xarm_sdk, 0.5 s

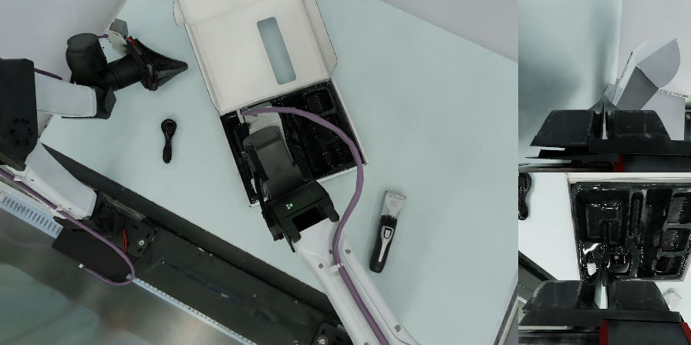R 259 42 97, 38 39 -84, 73 -68 1, 4. L 388 336 53, 85 -42 -32, 29 -12 95, 0. Camera 148 3 757, 14 8 -99, 46 -89 0
right.set_servo_cartesian([259.5, 41.8, 96.9, 179.0, -32.7, 47.5])
right.set_gripper_position(41)
left.set_servo_cartesian([387.9, 335.7, 52.5, 108.6, 1.1, 64.3])
left.set_gripper_position(0)

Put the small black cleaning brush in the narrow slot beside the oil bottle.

right.set_servo_cartesian([264.0, 47.9, 73.9, 179.0, -32.3, 47.3])
right.set_gripper_position(0)
left.set_servo_cartesian([387.0, 335.4, 50.9, 109.0, 1.4, 64.5])
